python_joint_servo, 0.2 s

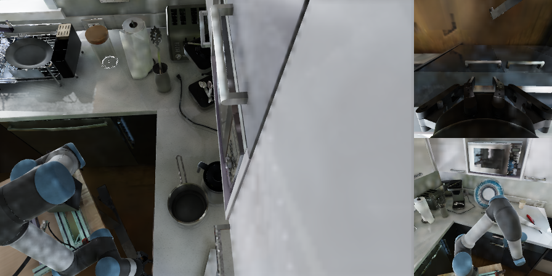R joints -241 -51 123 -172 -73 120, 438 -360 -79, 34 0 -94, 0 100 0, 45. Camera 686 -410 1238, 3 45 -89, 100 -7 0
arm.servo_j([-4.206, -0.899, 2.149, -2.995, -1.266, 2.101])
arm.gripper.move(0.045)

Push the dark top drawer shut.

arm.servo_j([-4.199, -0.897, 2.141, -2.990, -1.267, 2.110])
